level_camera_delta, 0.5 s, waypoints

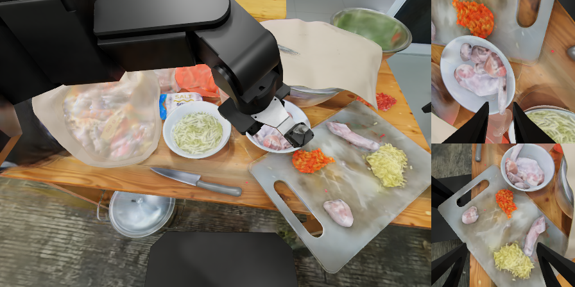R 344 238 162, -57 82 9, 16 0 99, 83. L 85 312 223, 29 95 13, -74 31 -59, 28. Base. Camera 429, 0 87 50, 100 0 0

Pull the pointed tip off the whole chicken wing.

R500500500500500500499 L501544519499498501501 B500500500
